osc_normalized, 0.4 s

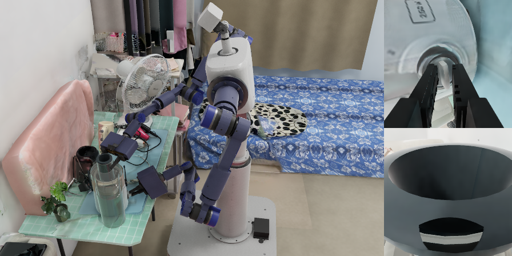R 518 320 250, 34 89 -30, 93 -36 0, 67. L 424 281 55, 84 36 -40, -41 -5 -91, 10. Base. Camera -66 1635 1388, 13 -82 -56, -99 -15 0

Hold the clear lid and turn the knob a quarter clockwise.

[0.000, 0.000, 0.000, 0.000, 0.000, 0.000, -0.27, -0.176, -0.071, 0.155, -0.004, -0.009, 0.016, 0.50, 0.000, 0.000, 0.000]
